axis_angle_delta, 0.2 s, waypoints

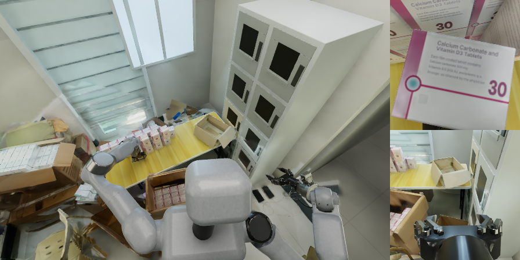R 300 -445 264, 74 32 -60, 40 -92 0, 88. L 592 408 21, 20 4 -98, 23 -97 0, 41. Camera -119 21 1212, 63 -3 -77, -8 -100 -2

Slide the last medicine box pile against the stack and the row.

left position: 2.4 0.4 0.1; rotation: 0.06 -0.05 1.00 8.9; gripper: 4.0
